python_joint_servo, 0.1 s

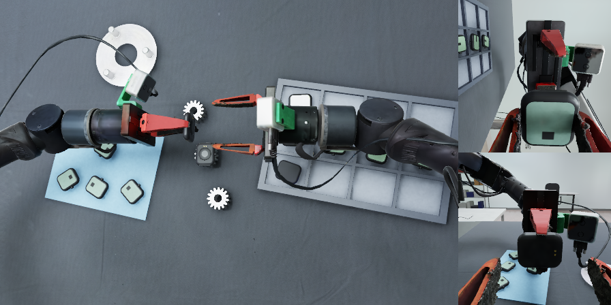R joints 11 140 -92 100 -44 -129, 444 -65 192, 3 99 12, 100 -3 1, 58. L joints -13 148 -94 -89 37 29, 444 -1 187, -3 -100 -1, 0 -1 100, 36. Camera 298 -215 852, 15 21 -97, 0 -98 -21
right.servo_j([0.193, 2.448, -1.599, 1.751, -0.763, -2.258])
right.gripper.move(0.058)
left.servo_j([-0.234, 2.590, -1.641, -1.553, 0.641, 0.498])
left.gripper.move(0.036)

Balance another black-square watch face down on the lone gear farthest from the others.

right.servo_j([0.188, 2.456, -1.594, 1.764, -0.756, -2.269])
right.gripper.move(0.059)
left.servo_j([-0.232, 2.593, -1.640, -1.563, 0.635, 0.506])
left.gripper.move(0.024)
